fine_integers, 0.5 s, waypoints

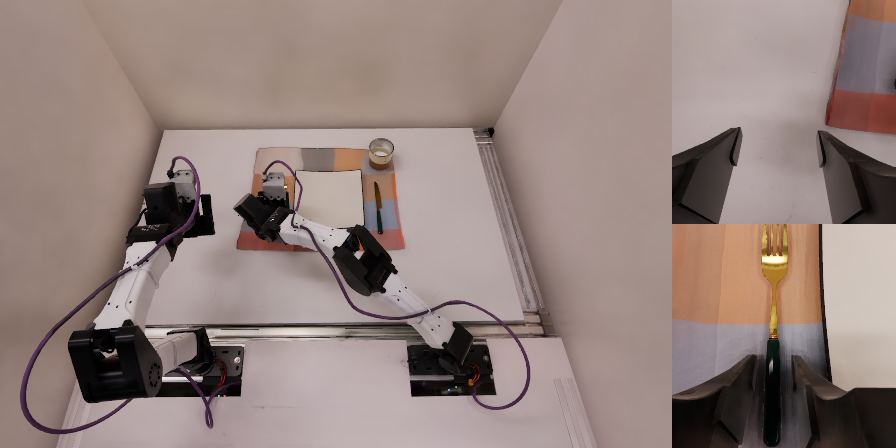R 434 146 24, 85 -3 -52, -2 -100 2, 27. L 317 332 150, 73 4 -69, 5 -100 0, 60. Camera -170 -28 966, 51 0 -86, -1 -100 -1
43429,14564,2382,27127,-164,15219,2743,31710,33174,14982,-28652,-741,-12387,6037

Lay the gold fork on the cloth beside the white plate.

43301,11961,9990,27685,-244,16012,5996,31716,33169,14992,-28652,-752,-12400,6034
